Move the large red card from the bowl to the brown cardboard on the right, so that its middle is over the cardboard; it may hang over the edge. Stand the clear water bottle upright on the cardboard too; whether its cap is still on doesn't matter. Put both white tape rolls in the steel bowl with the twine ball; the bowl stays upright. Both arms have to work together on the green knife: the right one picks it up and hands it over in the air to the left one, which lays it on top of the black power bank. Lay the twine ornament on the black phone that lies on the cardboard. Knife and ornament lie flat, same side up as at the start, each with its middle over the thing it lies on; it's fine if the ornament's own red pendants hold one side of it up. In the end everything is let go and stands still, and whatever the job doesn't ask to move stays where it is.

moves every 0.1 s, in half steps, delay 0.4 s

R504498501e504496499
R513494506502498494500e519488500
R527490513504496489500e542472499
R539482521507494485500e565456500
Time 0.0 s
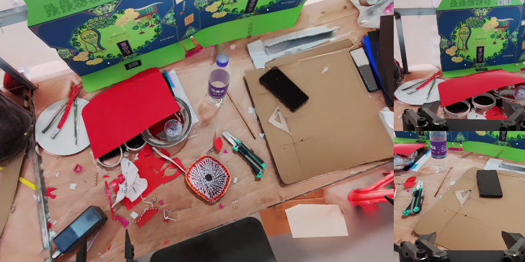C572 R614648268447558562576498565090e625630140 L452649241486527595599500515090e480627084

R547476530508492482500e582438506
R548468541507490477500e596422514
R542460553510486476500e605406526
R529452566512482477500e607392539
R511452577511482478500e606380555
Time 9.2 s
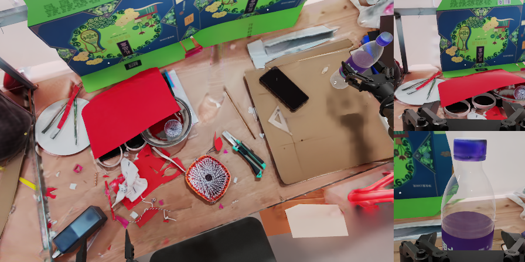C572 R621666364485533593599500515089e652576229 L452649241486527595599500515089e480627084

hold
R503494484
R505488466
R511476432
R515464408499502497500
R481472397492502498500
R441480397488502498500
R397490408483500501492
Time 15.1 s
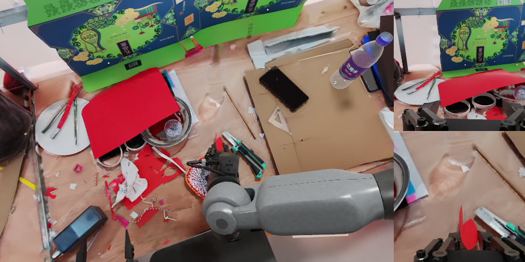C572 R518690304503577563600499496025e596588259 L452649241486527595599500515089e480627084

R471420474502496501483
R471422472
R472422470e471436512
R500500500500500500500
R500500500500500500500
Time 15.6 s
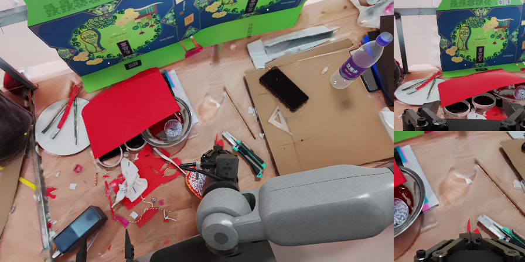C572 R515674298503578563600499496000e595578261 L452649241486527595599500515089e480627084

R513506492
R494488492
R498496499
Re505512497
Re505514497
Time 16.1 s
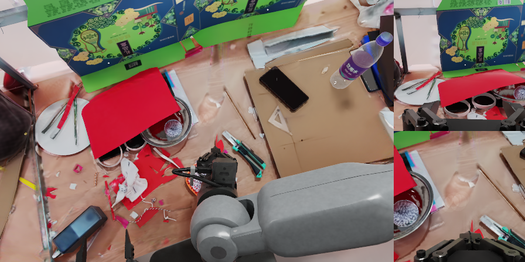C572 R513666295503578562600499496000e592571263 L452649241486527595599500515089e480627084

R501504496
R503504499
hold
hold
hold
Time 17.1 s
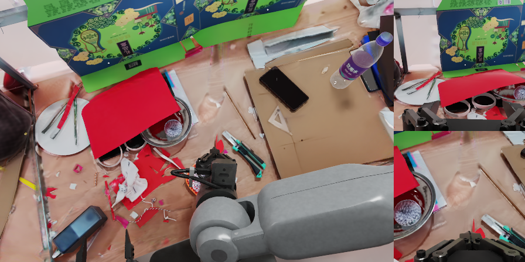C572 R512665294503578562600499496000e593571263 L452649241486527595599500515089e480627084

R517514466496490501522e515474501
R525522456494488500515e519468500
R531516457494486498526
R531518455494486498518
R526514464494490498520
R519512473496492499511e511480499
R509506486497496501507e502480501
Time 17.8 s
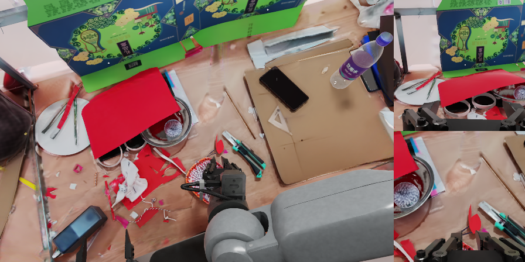C572 R515669287499580559600499503023e596568263 L452649241486527595599500515089e480627084

R505500497
R499496502
hold
hold
hold
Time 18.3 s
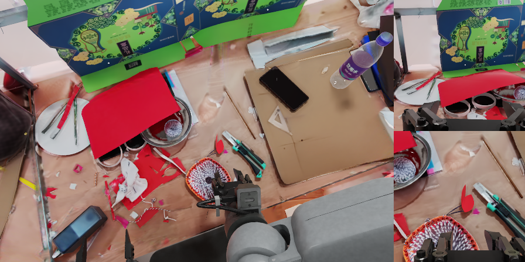C572 R520672280495583556599499510045e600566262 L452649241486527595599500515089e480627084

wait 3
R498510512503502499500
R498520527504506499500
R495542549506510500500
R494558563508514501500
R496568570509516499500
R497570568509514499500
R496560551506508500500
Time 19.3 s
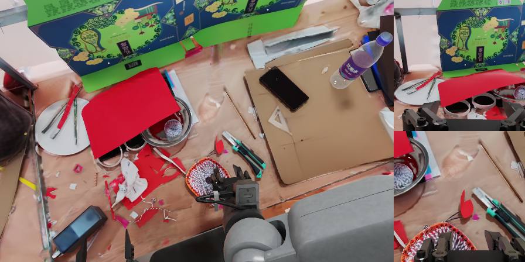C572 R520674284496581558600499507046e598567262 L452649241486527595599500515089e480627084

R500550534
R500540521
R501536515
R500522506499500497460
R500510500499500497460
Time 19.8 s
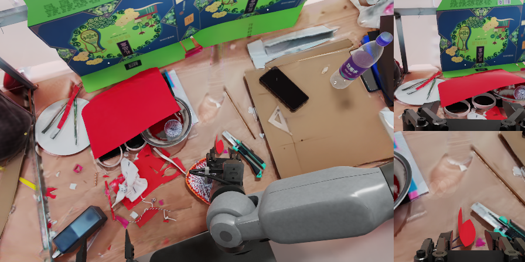C572 R519688300502577564600500497046e592576262 L452649241486527595599500515089e480627084

R499504497500500500465
R497506495500500500483
R499510491498500499489
R499508491498498499489
R499508491498498499489
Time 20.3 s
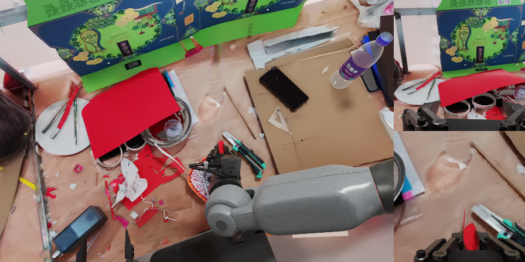C572 R519692303503577564600499496015e591580262 L452649241486527595599500515089e480627084

R497492491
R495476488
R494458485
R491444489500500500494e511478504
R483434486e505472504
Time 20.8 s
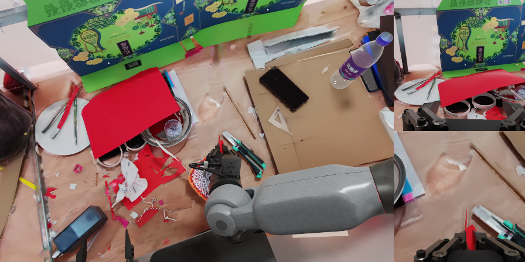C572 R519692303503577564600500496012e591579262 L452649241486527595599500515089e480627084

R478430478
R473424472
R468422471
R466422470
R468422471e472440503
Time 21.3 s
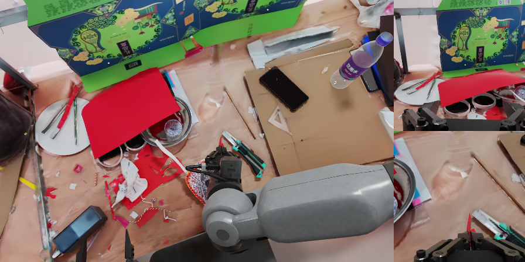C572 R518681299504577563600499496004e592574262 L452649241486527595599500515089e480627084

R472436476e470438503
R477446486
R488472492
R490488497
R496498499
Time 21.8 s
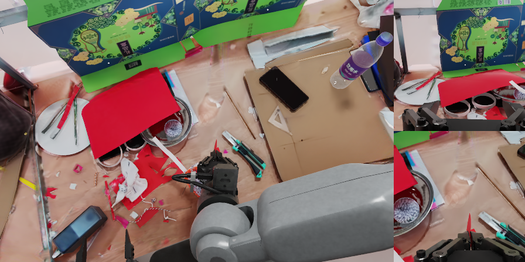C572 R512663292504578563600499495004e589564263 L452649241486527595599500515089e480627084

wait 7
R512500514498498499497
R524500529499494497497
R552498559497492497497e563466493
R572500576496488494497e582460487
R598496601494488492497
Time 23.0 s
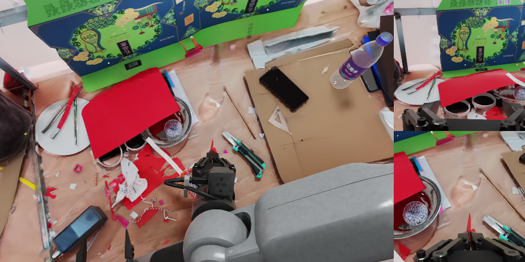C572 R510658290503577563600499497004e588558263 L452649241486527595599500515089e480627084

R607498612494488492497
R612496621494488494497
R611496618494488494497
R613496619494488494497
R612498616494486494497
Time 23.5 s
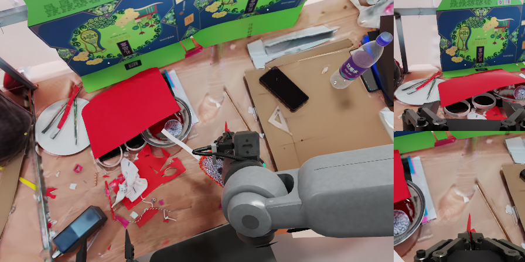C572 R522659306498580560599495511004e603552261 L452649241486527595599500515089e480627084

R614496617496488492497
R612496616496488492497
R601504609494488494497
R594512606496492494497
R573530593497496495497
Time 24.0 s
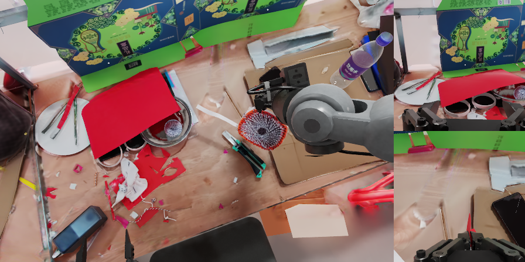C572 R545659332493584553595490528004e621549254 L452649241486527595599500515089e480627084

R553548576
R537556562e443522528
R533558559501500496497e439526526
R527552553509500492497
R523552545511500491497
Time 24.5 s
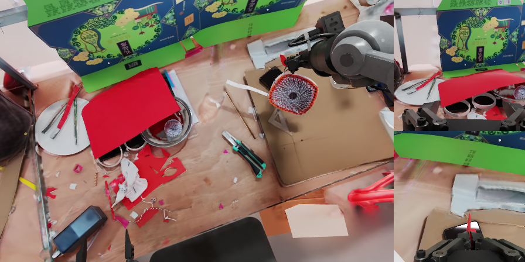C572 R565662358491586550592488538004e620551255 L452649241486527595599500515089e480627084

R517558531515500492497
R517560526518500491497
R515566511516500490497
R512562508516500490497
R508556502513500494497
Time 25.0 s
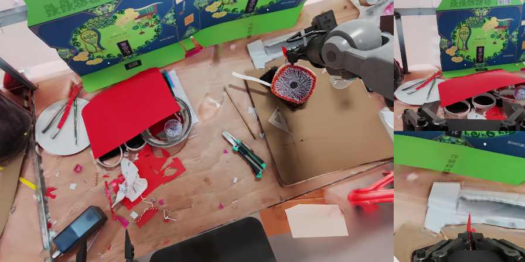C572 R571672372494583556591482536004e609558260 L452649241486527595599500515089e480627084

R506552500511500493497
R507534498504500495535
R504520493499500497535
R505504497500500500529
R504504499500500500511
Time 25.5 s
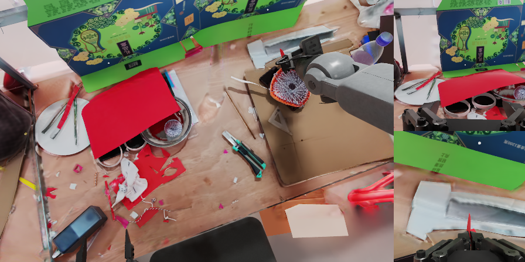C572 R573684377499573568590472532004e605568261 L452649241486527595599500515089e480627084

R505504497
R505504497
R503506497
R503504497
R503504497
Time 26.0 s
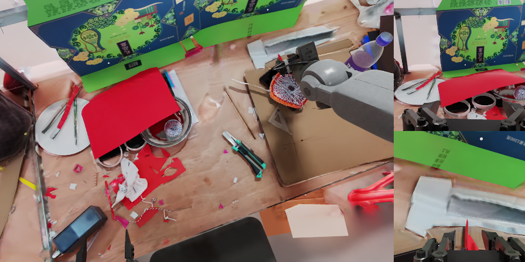C572 R573687377499572569590470532038e604570261 L452649241486527595599500515089e480627084

hold
hold
hold
hold
R499482496
R499464491
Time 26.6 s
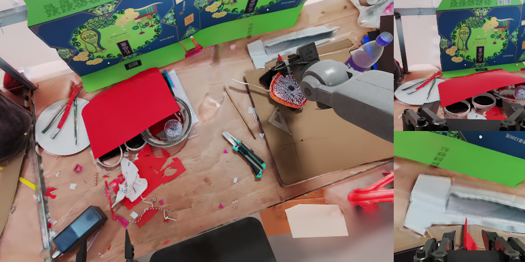C572 R574687377500573569590470532038e605570261 L452649241486527595599500515089e480627084

R492426480501496503500
R487402468503492505500
R474416431506474513500
R465438400508458520500
R470468371505452523500
R472468371509452524500
R470470371509450524500
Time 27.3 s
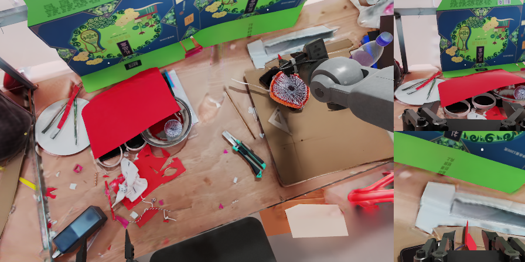C572 R570675370494572569588471538038e614560258 L452649241486527595599500515089e480627084

R470472371507450523500
R471470375510452522500
R469470376510452522500e562522438
R455478378513452519500e541522459
R444480387518452516500
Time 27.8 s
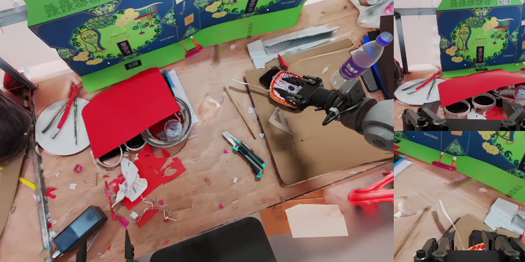C572 R559666338450561561566482573038e639553243 L452649241486527595599500515089e480627084

R418496396528454505500
R403504412535460497500
R374512428541468490500
R364518447547476486500e439522560
R354522457548478482500e421530567
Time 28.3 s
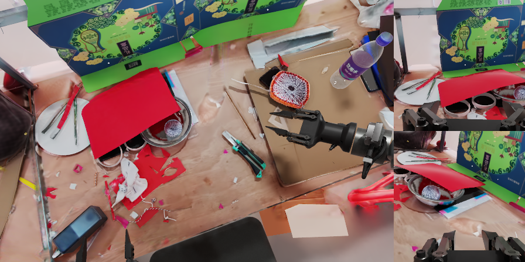C572 R546659307419544539531476592038e649556234 L452649241486527595599500515089e480627084

R356522466550482483500
R353522467550484481500
R350526462550484481500
R349524461550482483500
R352528465550482481500
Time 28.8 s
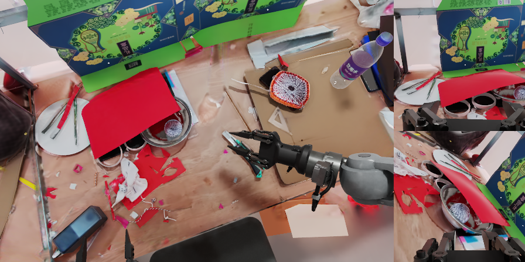C572 R519663296417540539506437578038e635561246 L452649241486527595599500515089e480627084

R357532475550484481500
R356536478550484483500
R377538485543486484492
R394538489536488486492
R426528495526492490492
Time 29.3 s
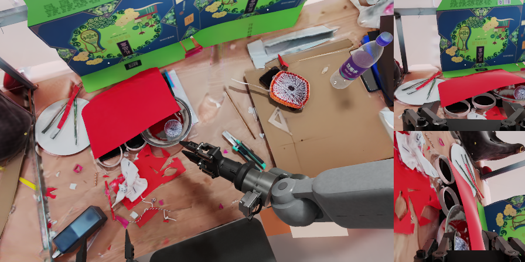C572 R487670292420535548485410540038e606570260 L452649241486527595599500515089e480627084

R445520495519494494500
R472510497509496497500
R486504498
hold
hold
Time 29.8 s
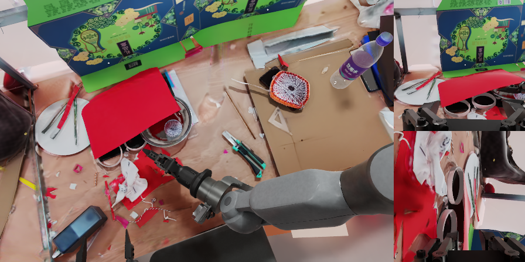C572 R464679292419529552471405508030e579581261 L452649241486527595599500515089e480627084

hold
hold
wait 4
Re526516498
Re549534493
R508498509e563544489
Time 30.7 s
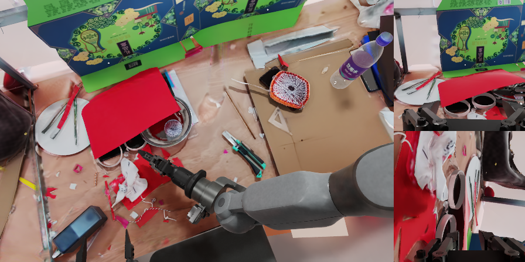C572 R461680292419528551470405505029e577583261 L452649241486527595599500515089e480627084

R510500508e564548485
R506498506e551542485
R504500506
R503498505
R501496503
R503498503
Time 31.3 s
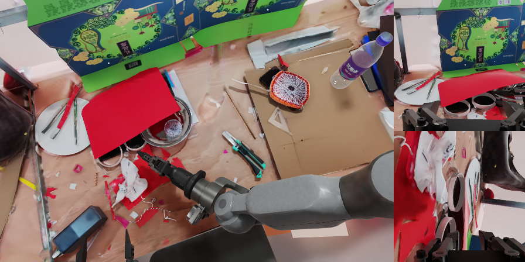C572 R461680291419528551470405505029e584589259 L452649241486527595599500515089e480627084

hold
hold
hold
hold
hold
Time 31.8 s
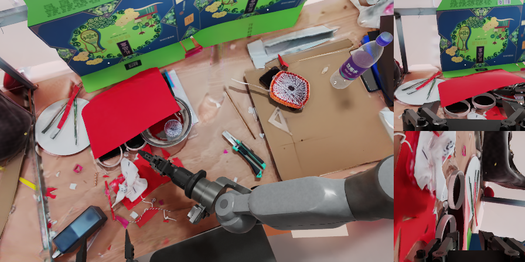C572 R461680292419528551470405505029e588592258 L452649241486527595599500515089e480627084

hold
R484508510
R469518517
R442528530499498502500
R426536535
R426526539
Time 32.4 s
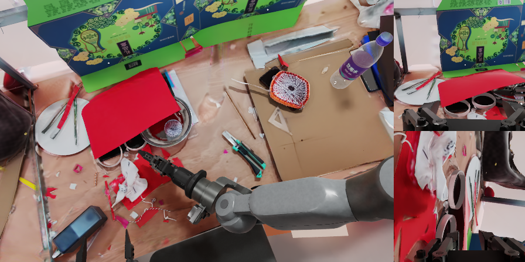C572 R461680292419528551470405505029e587593258 L452649241486527595599500515089e480627084

R433514533
R445504526500498500494
R455500521500500500494
R475492511500500500482e490510492
R487484500499500502485e507506498
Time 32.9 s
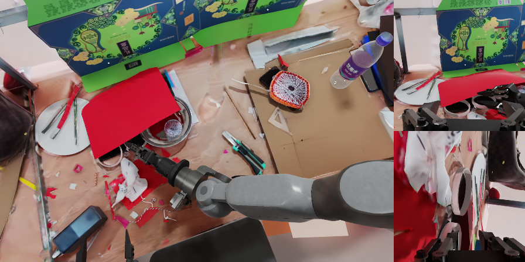C572 R448687300419528551470405505029e576599255 L452649241486527595599500515089e480627084

R498474499499500502487
R501466503500500500495
R499446504500500500492
R501432504500500500495
R511414497
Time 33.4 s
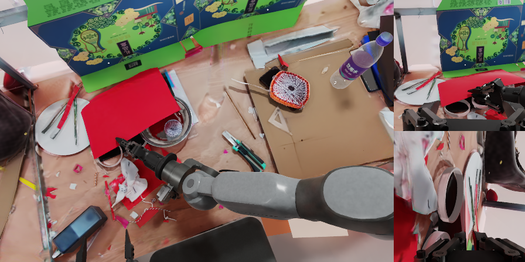C572 R441685303418528550470405505010e571600254 L452649241486527595599500515089e480627084

R521400494e555446524
R520412496e551454519
R515430499
R508462501
R501482503
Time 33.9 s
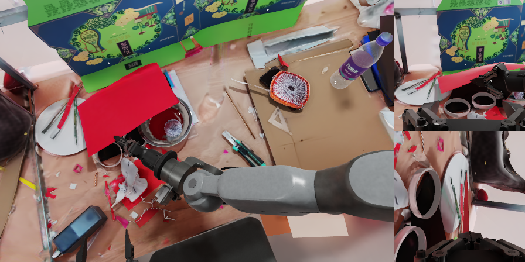C572 R443672301419529550469405506001e576592258 L452649241486527595599500515089e480627084

R501496504
R499496502
R499496502
R499496502
R501498503
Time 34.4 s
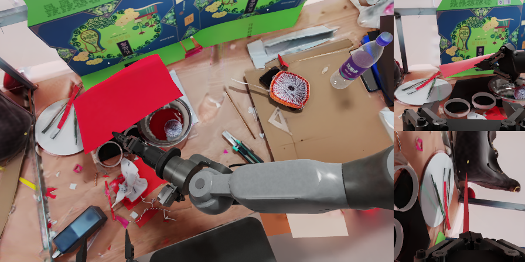C572 R445661301418529550470405505001e585585260 L452649241486527595599500515089e480627084

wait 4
R516498495
R535496490499502502500
R569496482
R595496474499504502500 Le470492495
R621496470497506501500 Le465492493
R633492467497508501500
R641492468497508501500 L494510513496502499495
R641494466497508501500 L486518525490502499495
R644498471497508501500 L464528552483504501484
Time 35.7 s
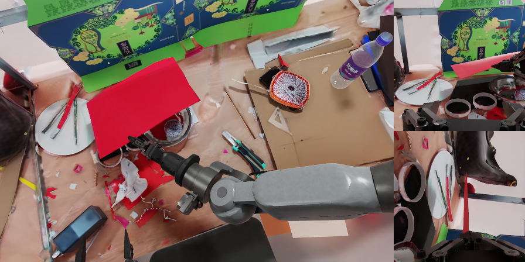C572 R459659296419527552472404506001e596583260 L452649241485527595599500515089e477627084

R643500473496508501500 L454536569477506499486e412546589
R644504477496508501500 L439546592473508500474e388546624
R643504479497508501500 L431556602468508500481
R646510484497510501500 L427560609465508499472
R647514487496510501500 L423562608463510503481e241386656
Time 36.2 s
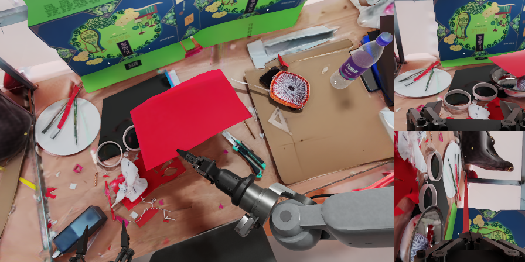C572 R491657287421527555474404509001e623578252 L449654247489537592599500512079e468631093

R648520491496510499500 L417568589462510507476e291372651
R649520494498510499500 L411558574468504508485
R649522496497510501500 L440546548477502505486
R652526499498510499500 L448532531484500505492e454442569
R652528499498510499500 L461520509491498503495e465452535
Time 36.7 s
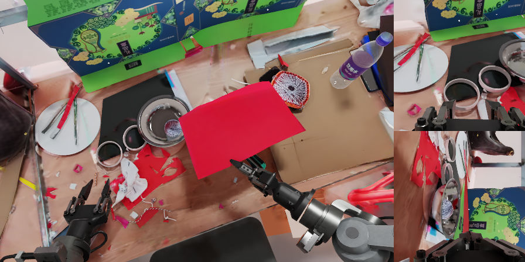C572 R525659282424527559476404513001e647571235 L437668274500561579600497503041e428627126

R650528496498510499500 L467506498494496504500
R651530494498510499500 L474506489497496503500
R652530492498510499500 L477504493
R648534491497508497500 L478504491e476462503
R642538489497508497500 L478504491e471454505
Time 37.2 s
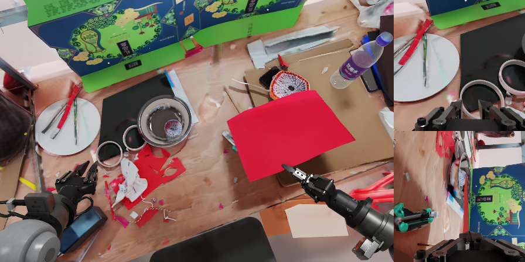C572 R558663280426526562480403516001e662565215 L429675285502571570600498499024e412611147

R603556493499506497500 L481500494
R566580492 L494502498
R518580489496498499514 L497502497
R497570489496496499506 L497502497e480462510
R491556489496496499511 L494500498e477456513
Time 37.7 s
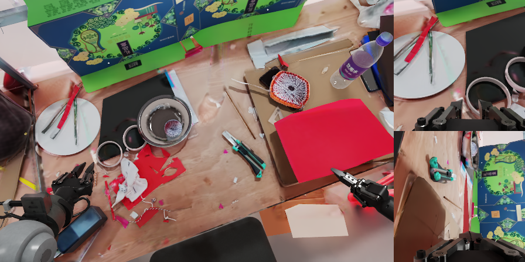C572 R592669279431525568483403518001e666563205 L426675284500572569600500500024e409606148

R492550491497496497506 L494498500
R494544492499498497515 L500502500
R496542494498498499511
R494528494498496499507 Le489474509
R496514494e499510497 Le489476507
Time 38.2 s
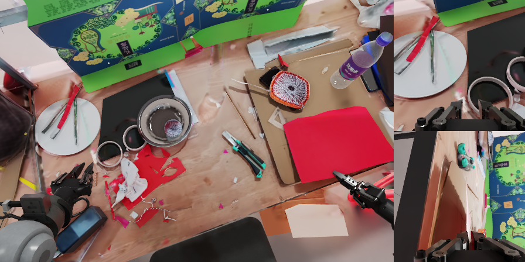C572 R597683278432526568483403519009e658571222 L426676284500572569600500500024e406602149

R499504497e504504493 L494498498
R503504497
R503504497
R503502499
R501502498
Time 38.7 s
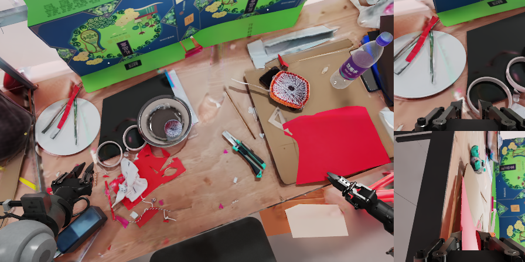C572 R596689278431527567482404519021e654577226 L426676284500572569600500500024e405600150

hold
hold
hold
hold
R512500489 L498510512
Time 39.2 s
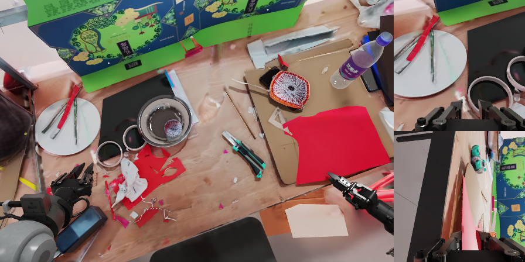C572 R597689278431527567482404520021e655577225 L426676284500572569600500500024e405599151

R524500476 L499520523
R540488462 L499536542
R546474454498502499500 L497546556e519512563
R533440469 L494550551e518508561
R516412490e562416392 L490550539
R510412509 L493544521
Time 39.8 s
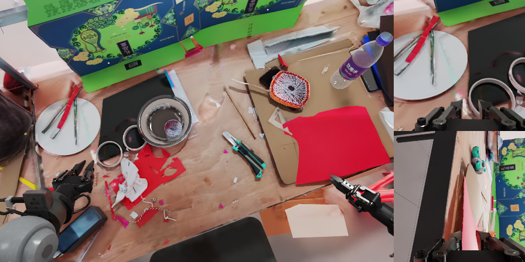C572 R599688275431527567482404519021e656575223 L426678287500572569600500500024e406600153

R515432513504506501500 L496536511
R508468502 L498520506499500502476
R502482507 L502512501499500502476
R497494503 L504506499500500500484
R495496503 L505504497
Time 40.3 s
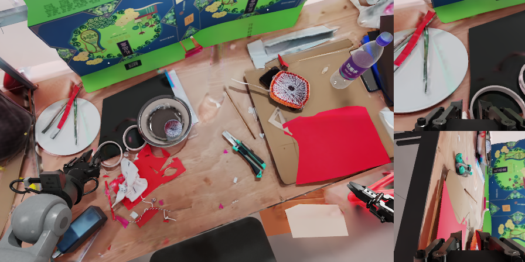C572 R604675269431528567481404521021e665563207 L425689297500572569600500501024e410603164

R496496501 L504504499
R497496501 L504504499
L504488499
L503470499
L500442500e480466496
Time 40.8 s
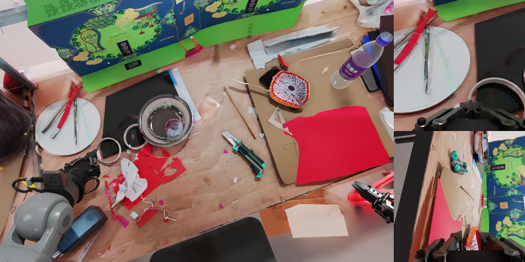C572 R605672269432528567481404521021e667560203 L424690297499572570600501501002e411604165

L494420504e475456494
L498428506
L501448503
L499472502
L494484504
L496494501
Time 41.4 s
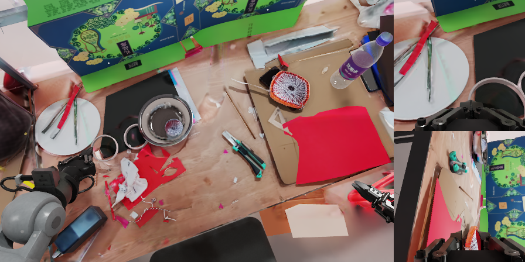C572 R605672269432528567482404521021e667560203 L425680297499572569600500501002e408599164

L496496501
L496496501
L497496501
L497498501
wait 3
L517498507
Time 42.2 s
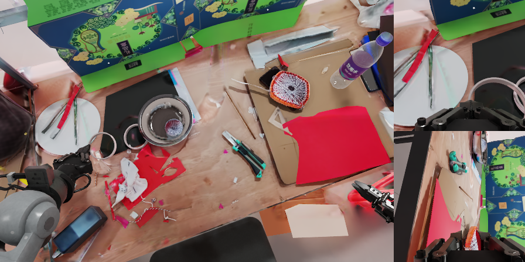C572 R605672269432528567482404521021e667560203 L425675297499572569600500501002e407597164

L534498513
L572496525
L595496533e522508549
L622496539e532510565
L629496544
L637498544
L633498543
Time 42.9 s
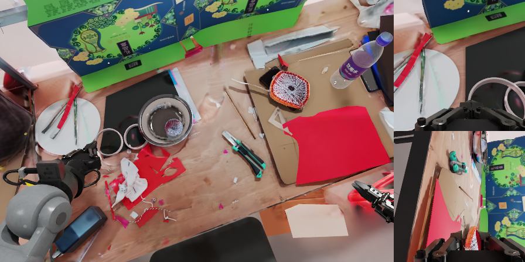C572 R605672269432528567482404521021e667560203 L433674301498572569600501502003e409599168

L614508539
L598516534e551504563
L551542517e531498540
L515558505
L494562498
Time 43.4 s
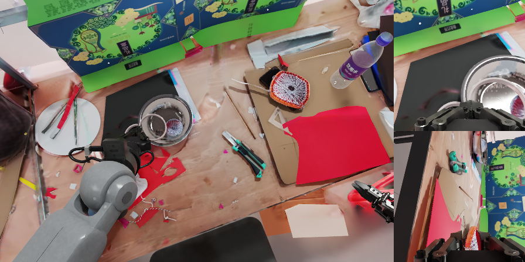C572 R605672269432528567482404521021e667560203 L464673312499572570600501501003e420604184

L502556494
L506532496498502499514
L504516495498502499511e501496504
L505506497498500499508
L503504499
